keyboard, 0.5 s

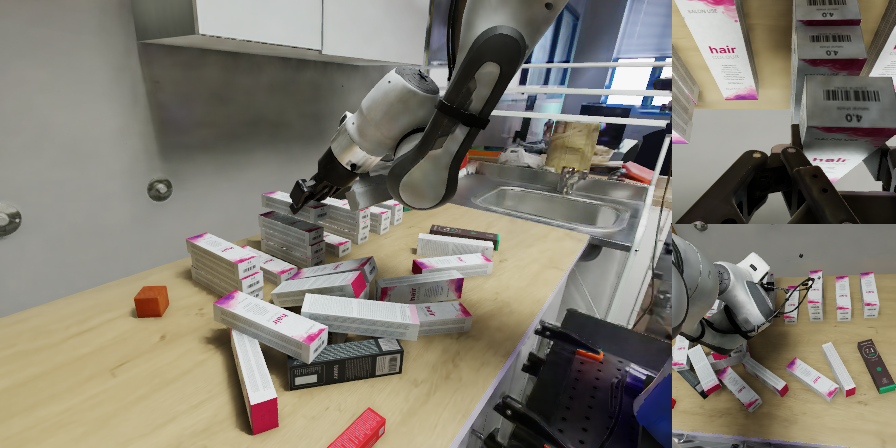R -64 232 719, -54 72 43, -65 -3 -76, 46. Camera 365, 1 35 94, 100 -2 0

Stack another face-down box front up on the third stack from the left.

> r1 x40
